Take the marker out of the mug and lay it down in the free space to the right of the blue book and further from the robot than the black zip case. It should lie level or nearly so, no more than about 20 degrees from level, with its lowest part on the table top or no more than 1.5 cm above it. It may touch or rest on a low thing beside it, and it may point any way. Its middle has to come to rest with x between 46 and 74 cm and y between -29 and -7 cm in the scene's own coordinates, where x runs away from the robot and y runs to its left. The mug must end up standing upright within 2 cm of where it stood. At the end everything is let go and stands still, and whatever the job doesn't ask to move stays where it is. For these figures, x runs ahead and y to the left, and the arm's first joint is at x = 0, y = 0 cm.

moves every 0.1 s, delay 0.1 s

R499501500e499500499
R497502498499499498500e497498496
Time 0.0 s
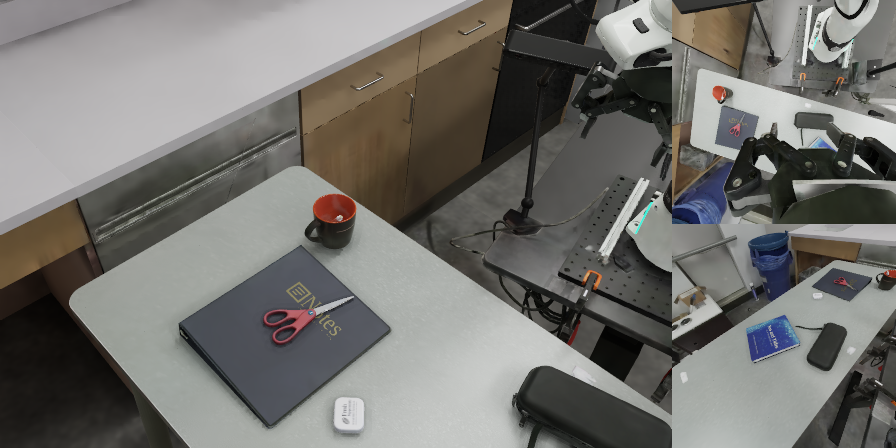C544 R591633419499598520587511451082e679565487

R493504496498497496500e493496492
R487507494497496494500e489494487
R483508493496495493500e486493483
R480511492495494493500e483493481
R476512493493493492500e481493479
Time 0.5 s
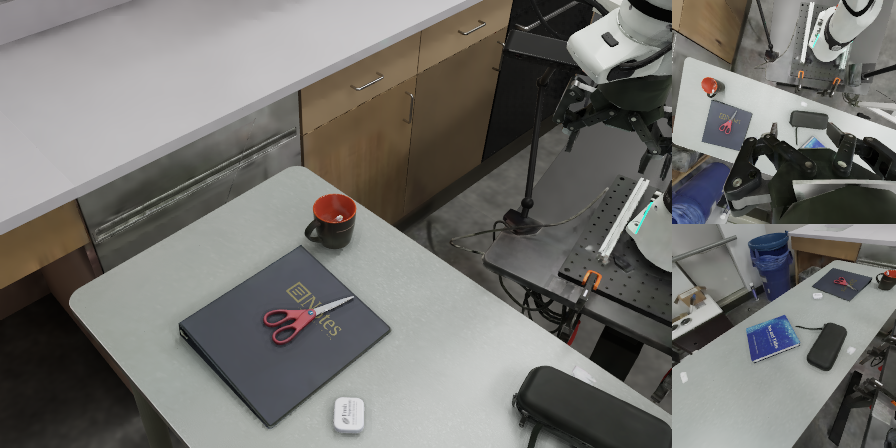C544 R586637417507599516590501457082e674563481

R472515493492492492500e476493477
R467517495491492492500e472494475
R463519497491492492500e468495474
R459522500490493493500e465497473
R454524504489493495500e463500474
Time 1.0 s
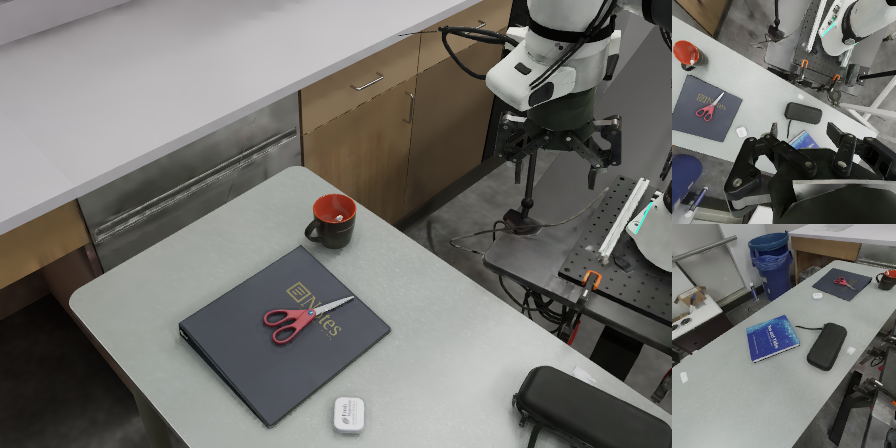C544 R570646415519598503594483471082e661560470

R451528508488493497500e461503475
R449530513489493498500e459506477
R447532519489493499500e456509478
R447534524490493501500e455512481
R447536531491494503500e457515484
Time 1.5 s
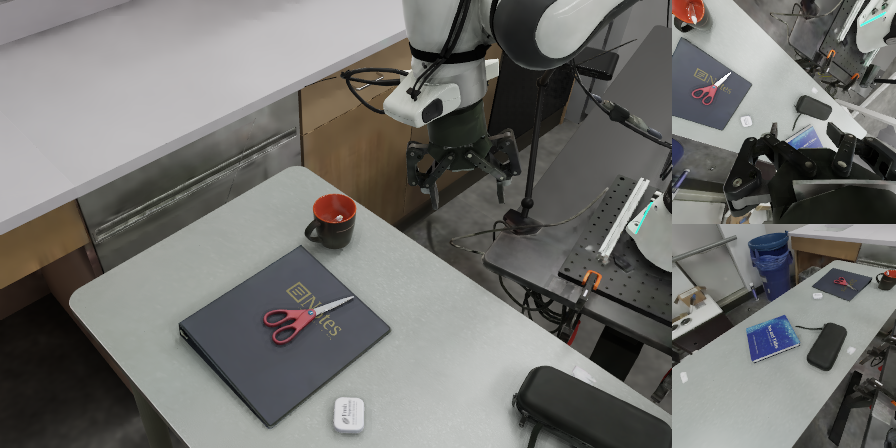C544 R542663424524596486596475489082e639564458

R449538537492494505500e458517486
R451539541493494505500e457520489
R454539545495494506500e458522492
R457539548497494507500e461524495
R462538549498494507500e464524496
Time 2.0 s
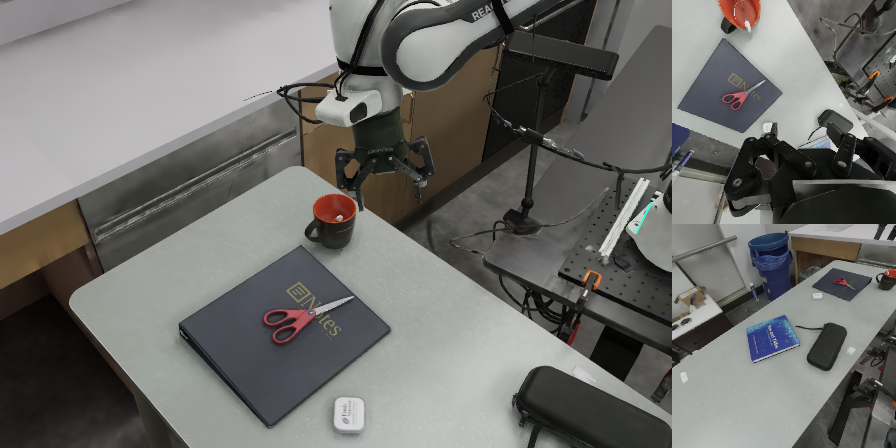C544 R520682444517596478599483501082e620572453

R468537550499494507500e467525499
R471534550499494507500e470525501
R476530547500494506500e474523502
R481527544501494505500e477522502
R484524540502495505500e480520503
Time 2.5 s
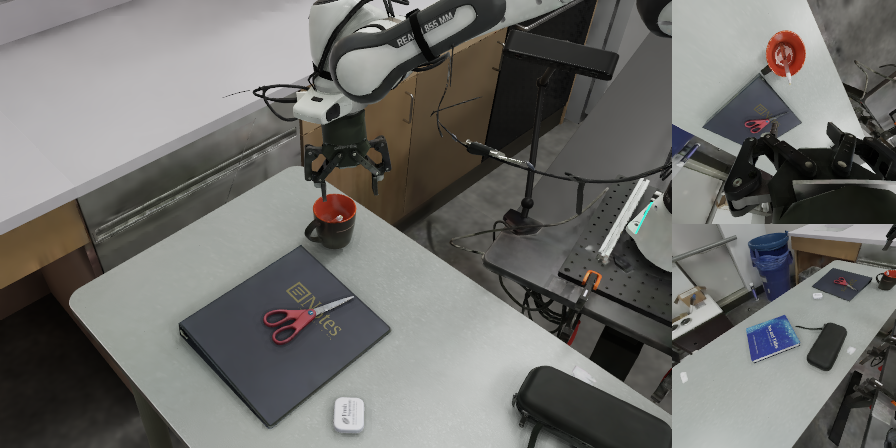C544 R505700470508597479599494512082e604584453

R488521534502496505500e485517503
R491516527502496503500e488514502
R493511519501497502500e491511502
R495506510e495506501
R498502504e499502500
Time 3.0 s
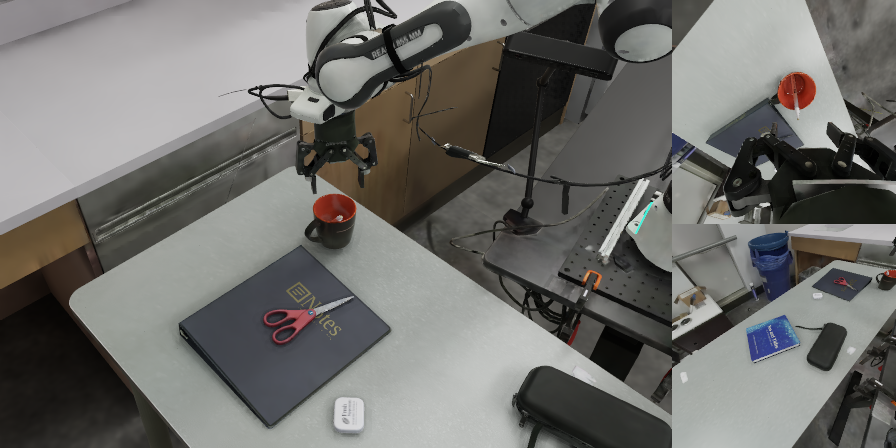C544 R500709485504598483598499518082e597591454

hold
hold
hold
hold
R502512497500497500460
R503522495500494500460
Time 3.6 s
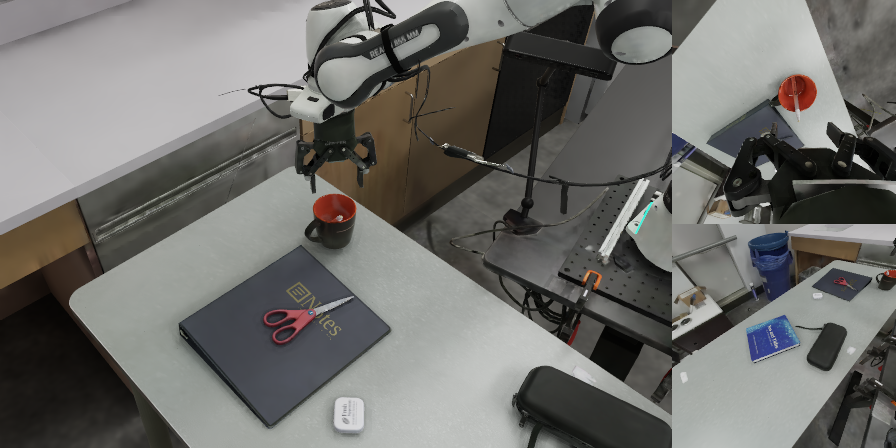C544 R500710485504598483598500519081e597592454

R503524495500495500461
R500518497500496501470
R500511498500497501478
R501511498500498501486
R501512498500498500495
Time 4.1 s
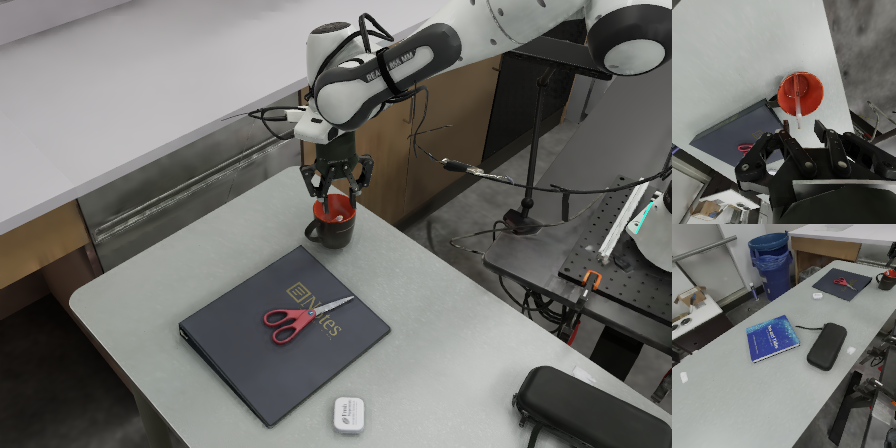C544 R501719483505598483596500527043e594596453

R500507499
R499505500
R499506499
R500508498
R499508498
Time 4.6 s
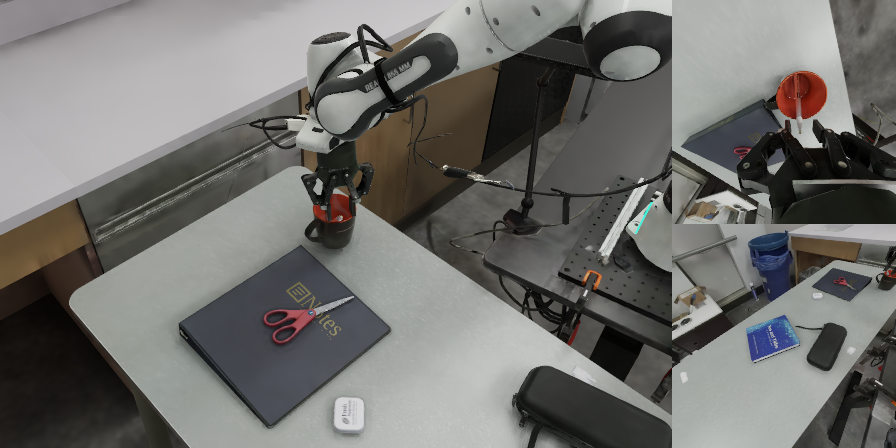C544 R502723483506598483596499528040e593597453

R499505499
hold
hold
hold
hold
hold
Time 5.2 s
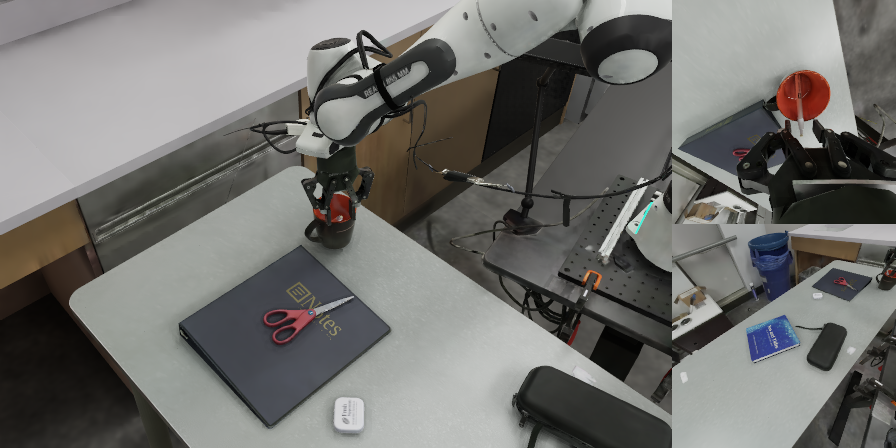C544 R502725482506598483596499528040e593598453

hold
R500500500500500500460
R500500500500500500460
R500499500500500500463
R500499500500500500471
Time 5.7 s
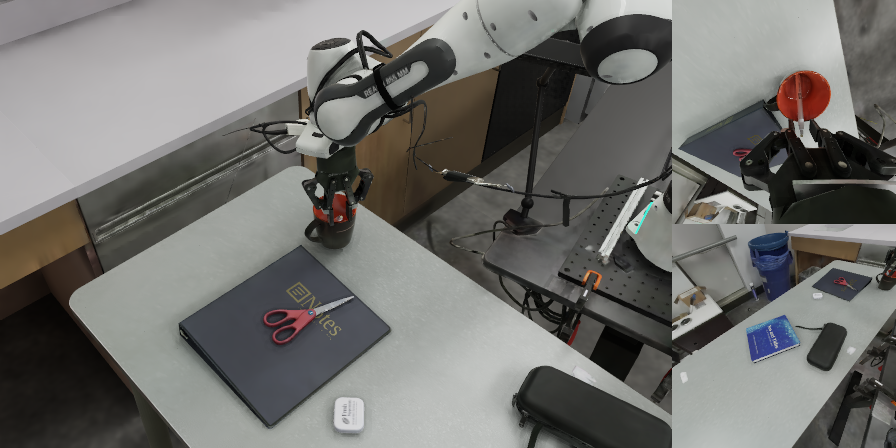C544 R502725482505598483596500528025e593598453

R500499500500500500480
R501500500500500500488
R502491498502500501491
R502482495503500501491
R503473493508500502491
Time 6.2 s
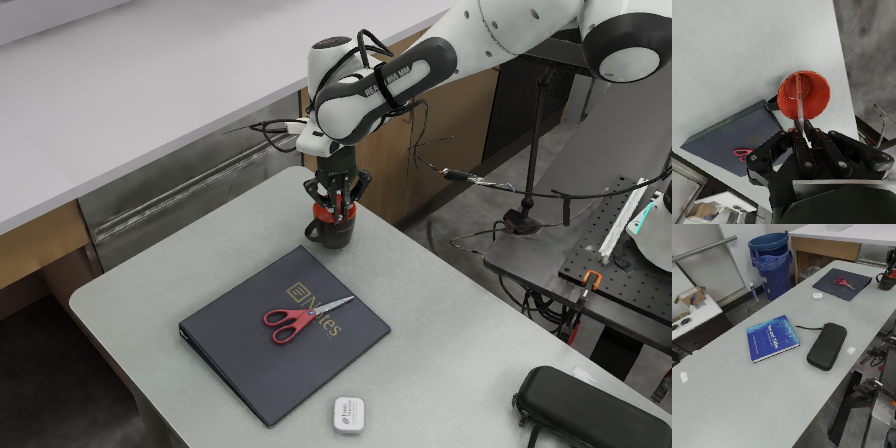C544 R502723482504599484596500529010e594597452

R504473493512500503491
R505475493515500504491
R506475491515501504491
R506475493514501503491
R506476493512500503491
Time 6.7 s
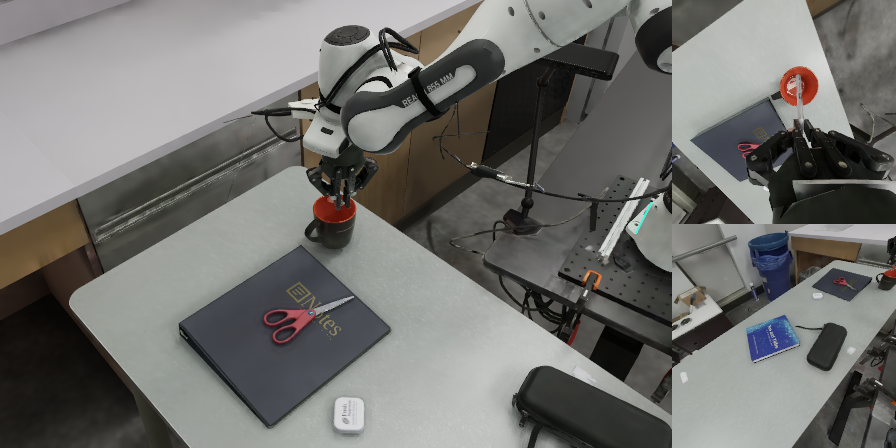C544 R503709478498600506596500529010e603588442

R504487496506500502491
R502496500
R501501505
hold
R499500497
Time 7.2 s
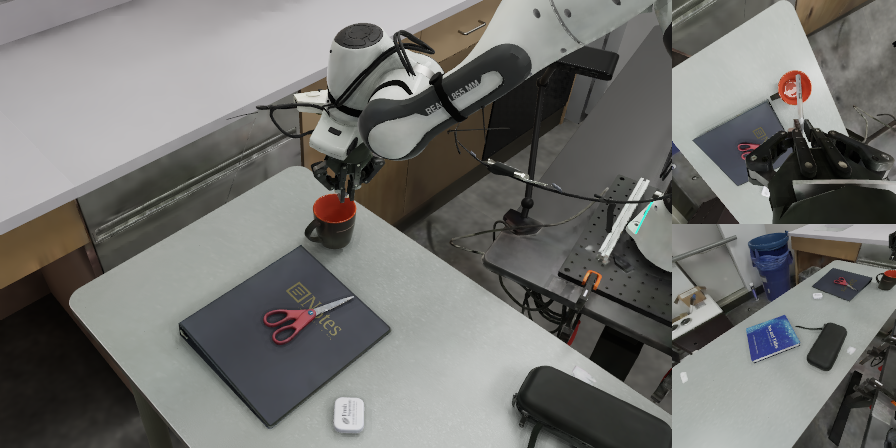C544 R504704477496599513596500529010e608585438

hold
R500500502
hold
hold
hold
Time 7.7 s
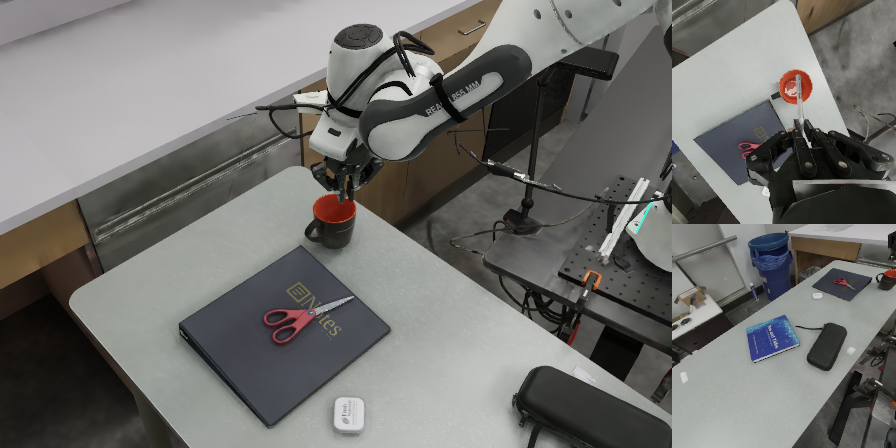C544 R504704476496599513596500529010e609585438

R507500487501499500491
R513501473502498501491
R515500471
R515500474503498502491
R514500477504496501491
R517501469505495502491
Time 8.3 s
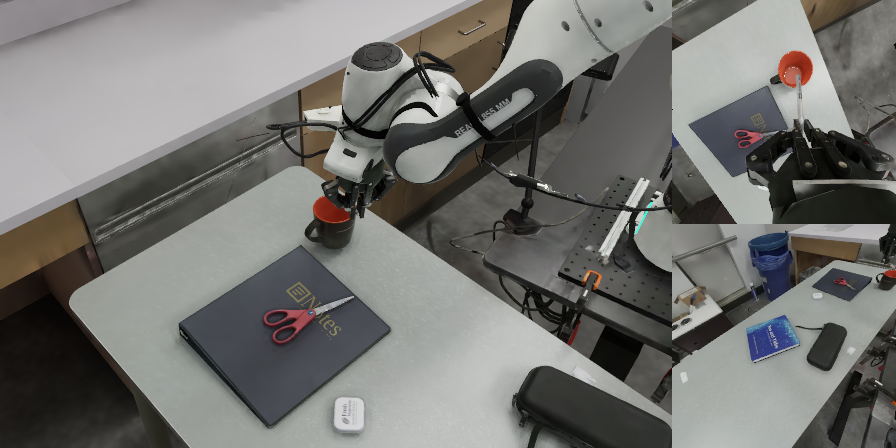C544 R509705464494599516595501533009e614582433

R512501479503497502491
R511502483503498502491
R512501481503496502491
R517503466505495502491
R512502478503497502491
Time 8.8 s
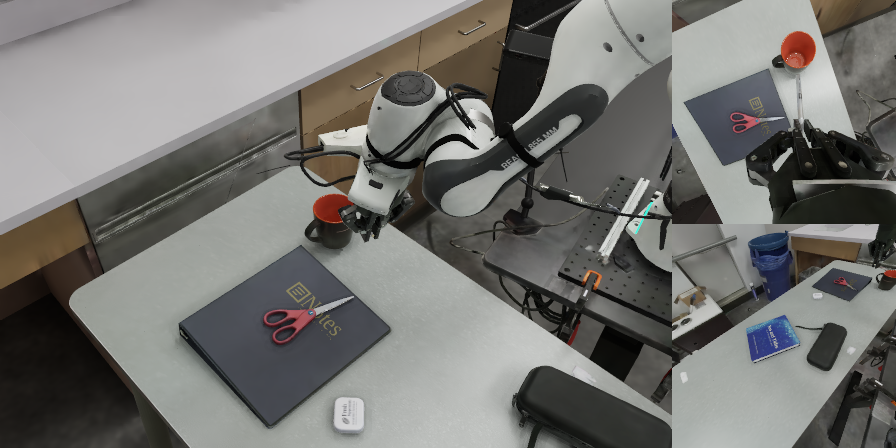C544 R515706451489597521592502540009e621580428

R510502484503498502491
R510502482504496502491
R518506466505495502491
R512505477503497502491
R508504486503497502491
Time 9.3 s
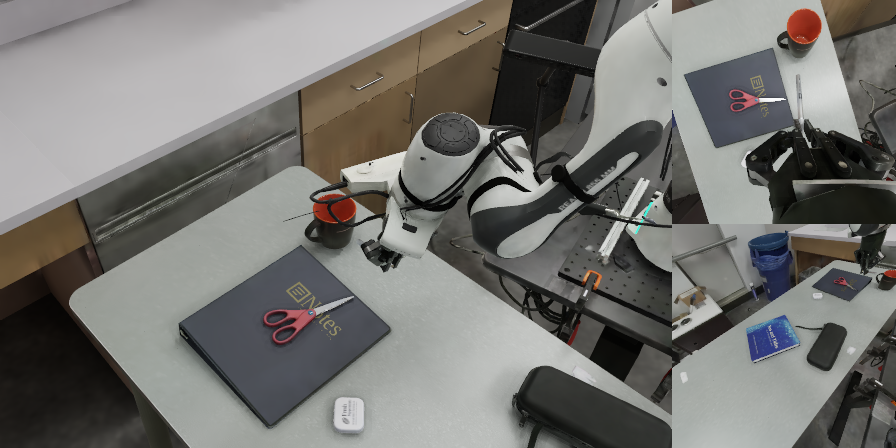C544 R522708437484595526588502547009e629580421

R509504482504496502491
R517507466505495503491
R512506478504498502491
R509505486503498502491
R508506482503496502491
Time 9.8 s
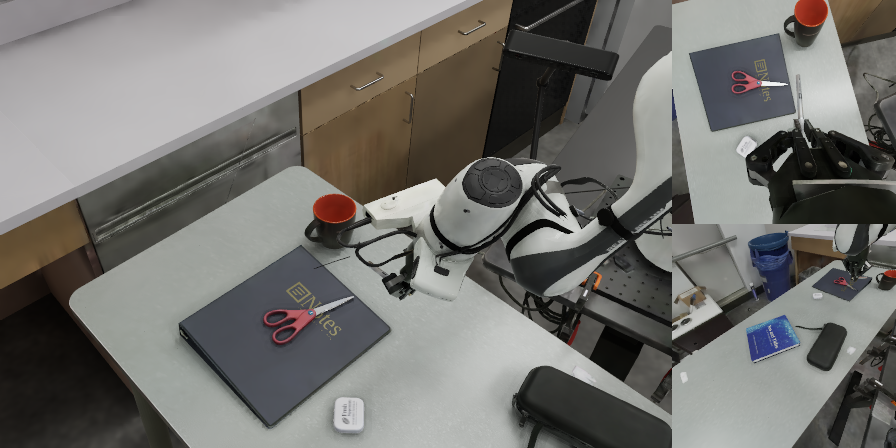C544 R528711426479593531585502552009e636582413

R516509467504494503491
R512509479504497502491
R508508485503498502491
R507508481503497501491
R514513468504495502491
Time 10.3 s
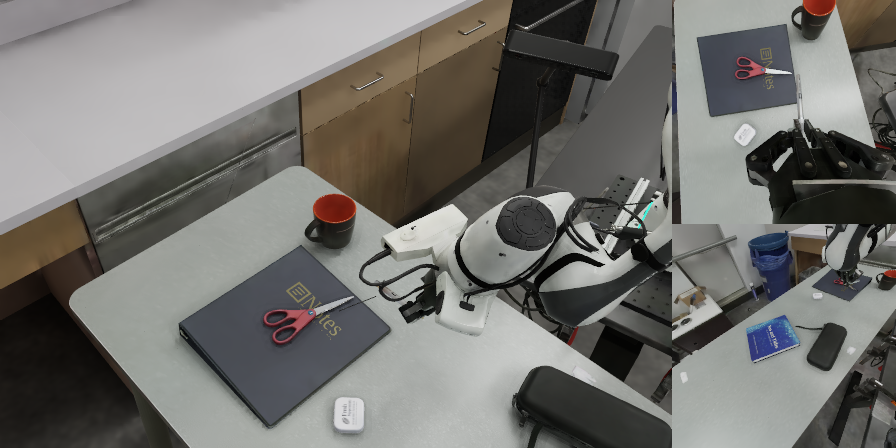C544 R533715415473590534581502558009e642586407

R511510480504497502491
R508511485503497502491
R507512482503496502491
R513519471505495503491
R510514481504497502491
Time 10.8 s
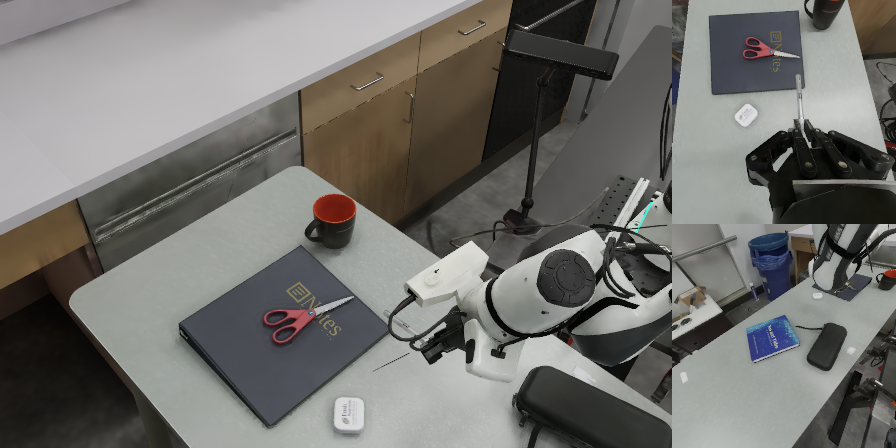C544 R539721403467587537576501565009e647592400

R507514486502498501491
R505517485501498501491
R509524477503496502491
R509527481503498502491
R505521488
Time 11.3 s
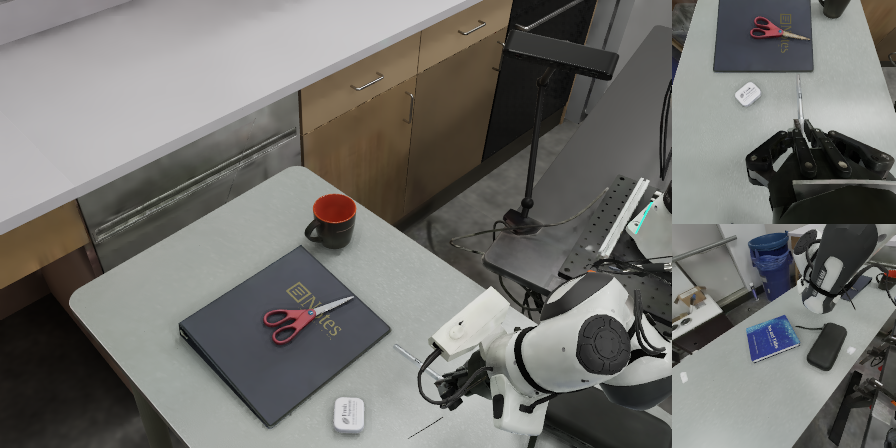C544 R544731393462584540572500569009e652601393

R501516493
R501515495
R503515496
R502512497
R500508498
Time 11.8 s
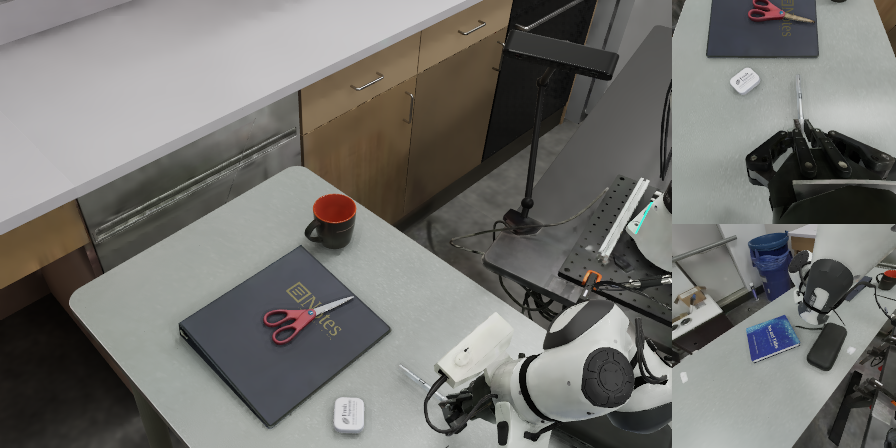C544 R545740389462583540573500569009e652608390

R500507498
R500508499
R500509499
R500509499
R500505499
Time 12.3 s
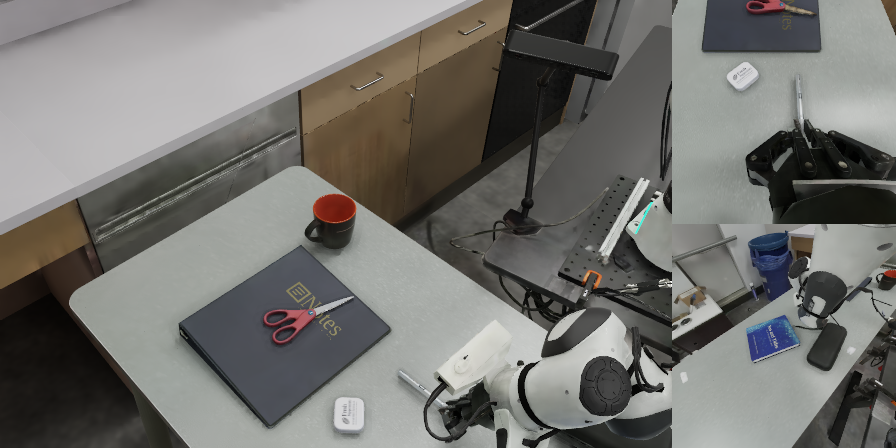C544 R545743389462584540573500569009e652610389

R500502499
hold
hold
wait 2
R500500500500500500531
R500500500500500500531
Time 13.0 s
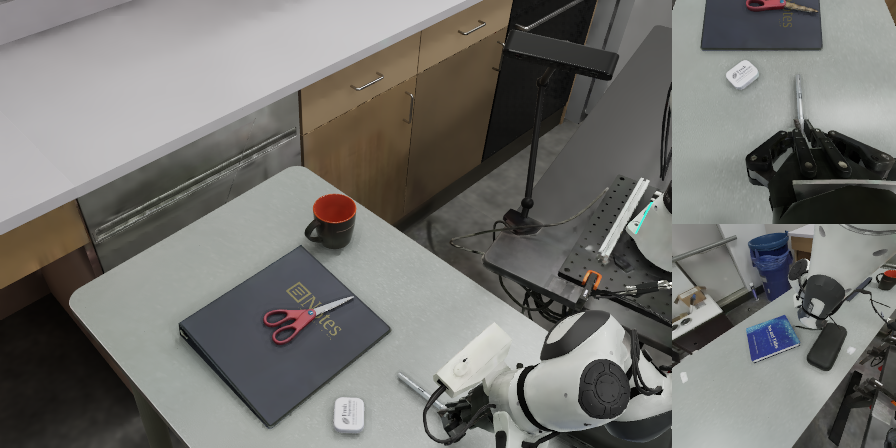C544 R545744389462584540573500569010e651611388

R500500500500500500530
R500500500500500500521
R501490499500500500513
R502481498500500500505
R504466498
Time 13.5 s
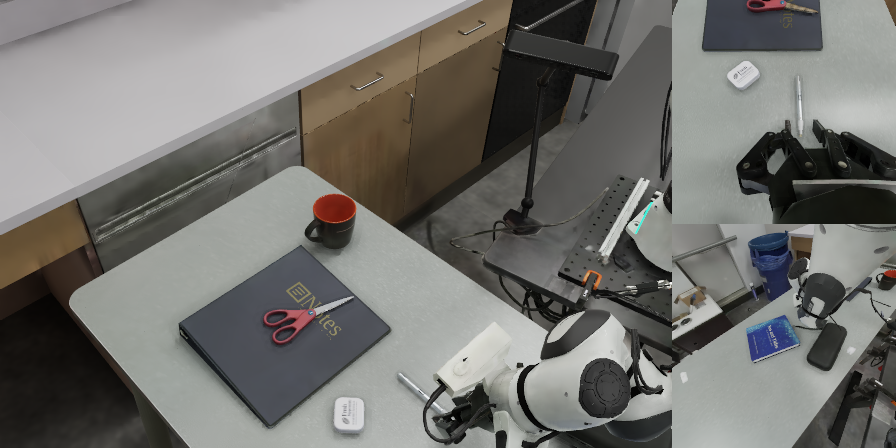C544 R545742388462584540573500569040e652610389

R506459498
R505458498
R505461498
R502479500
R501494501
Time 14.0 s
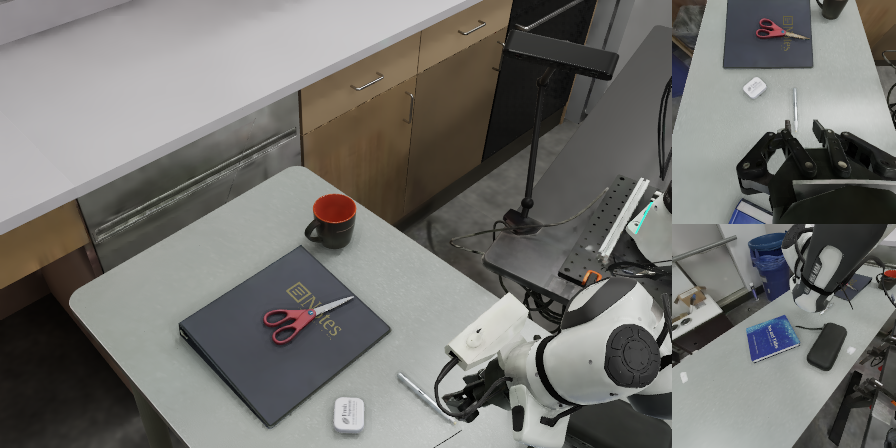C544 R547723386463584540573500568040e658598394

R500503502
hold
hold
hold
hold
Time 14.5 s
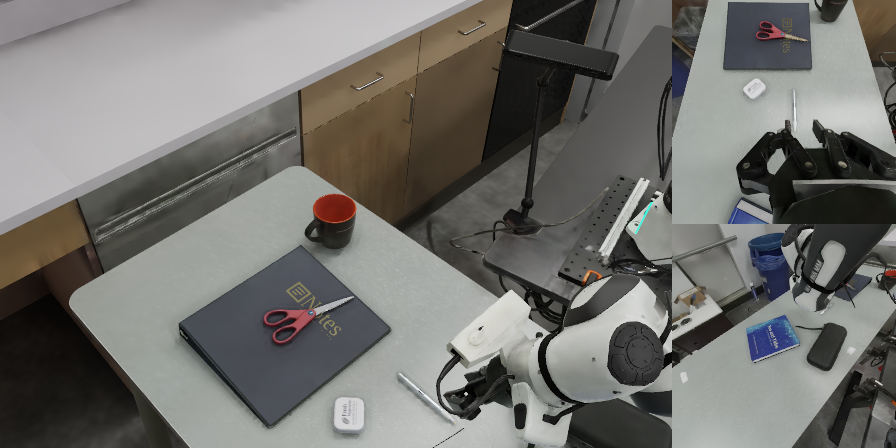C544 R547723387462584540573500569040e659598395

hold
hold
hold
hold
hold
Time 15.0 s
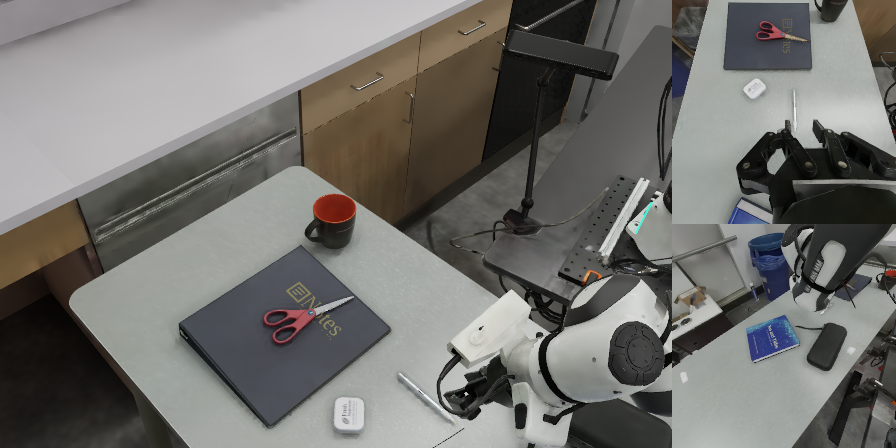C544 R547723386462584540573500569040e659598395

hold
hold
hold
hold
hold
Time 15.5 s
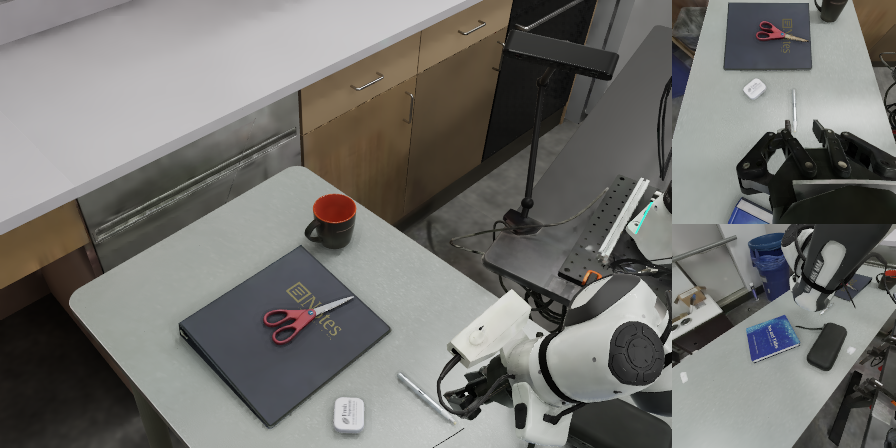C544 R547723386462584540573500569040e659598395

done
